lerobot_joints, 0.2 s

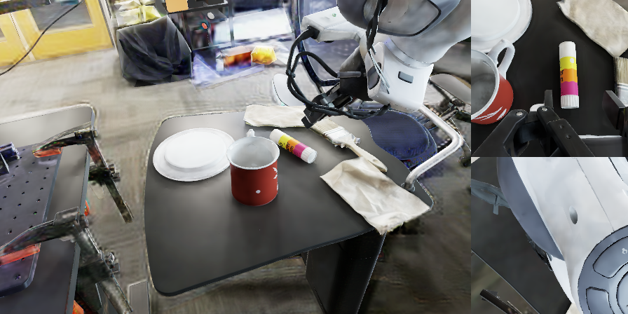R joints -28 54 24 -89 14 121 48, 617 22 123, -22 56 -80, 93 36 -1, 55. Camera 346 -420 431, 18 77 -62, 95 -29 -8
{"j1.pos": -28.3, "j2.pos": 54.4, "j3.pos": 23.6, "j4.pos": -89.3, "j5.pos": 14.1, "j6.pos": 120.8, "j7.pos": 48.5, "grip.pos": 62}

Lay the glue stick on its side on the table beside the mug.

{"j1.pos": -28.1, "j2.pos": 55.1, "j3.pos": 23.5, "j4.pos": -88.4, "j5.pos": 14.1, "j6.pos": 120.8, "j7.pos": 48.3, "grip.pos": 62}
